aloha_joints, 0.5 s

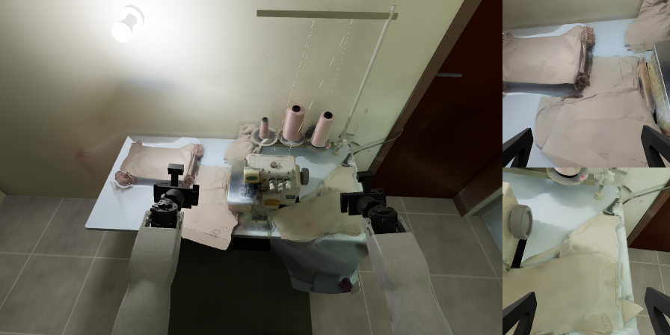R joints 6 -10 0 97 -1 -40 0, 591 -297 251, 77 -8 -63, 1 -99 15, 89. L joints -5 9 1 -98 1 40 1, 607 299 272, 80 8 -60, -1 -99 -14, 89. Torso joints -30. Base. Camera 162 62 982, 60 0 -80, 0 -100 0
[-0.082, 0.165, 0.013, -1.707, 0.016, 0.703, 0.009, 0.99, 0.110, -0.170, -0.001, 1.696, -0.018, -0.706, -0.004, 0.99, -0.030, 0.000, 0.000, 0.000]

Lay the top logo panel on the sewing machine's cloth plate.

[-0.083, 0.165, 0.013, -1.708, 0.016, 0.703, 0.009, 0.99, 0.110, -0.170, -0.001, 1.696, -0.018, -0.706, -0.004, 0.99, -0.030, 0.014, -0.020, 0.000]
